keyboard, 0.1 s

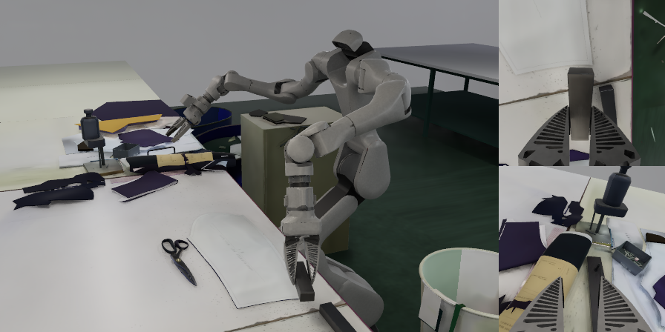R -368 696 2313, -69 68 -26, -48 -15 87, 64. L 137 728 1141, 3 93 -37, 100 1 9, 39. Camera 833, 0 34 94, 100 0 0

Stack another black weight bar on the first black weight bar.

L> d21 f2 s16 q3 x39
